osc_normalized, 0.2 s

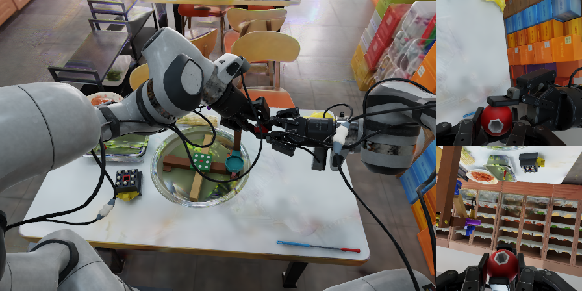R 395 -74 398, 19 96 -19, -98 17 -14, 40. L 395 -75 399, 5 -69 -72, -15 -72 67, 41. Camera -120 -2 952, 63 5 -78, 8 -100 0

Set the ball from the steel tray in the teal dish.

[-0.015, -0.001, -0.002, 0.000, 0.000, 0.000, 0.98, 0.001, -0.001, -0.006, 0.004, 0.001, -0.001, 0.86]
